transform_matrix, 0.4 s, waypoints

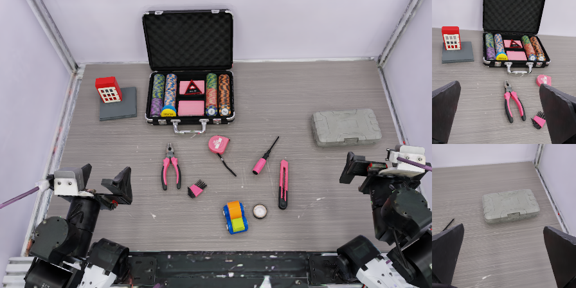R 190 -313 290, 99 -14 -9, -14 -99 2, 92. L 168 279 295, 99 -11 3, -12 -98 15, 92. Camera -156 19 971, 49 2 -87, 0 -100 -2
right matrix: 0.095 -0.143 0.985 0.190 0.006 -0.990 -0.144 -0.313 0.995 0.020 -0.093 0.290; gripper: 0.092
left matrix: -0.014 -0.116 0.993 0.168 0.157 -0.981 -0.113 0.279 0.988 0.154 0.032 0.295; gripper: 0.092

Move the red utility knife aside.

right matrix: 0.441 -0.198 0.875 0.241 -0.081 -0.980 -0.181 -0.260 0.894 0.009 -0.449 0.238; gripper: 0.046
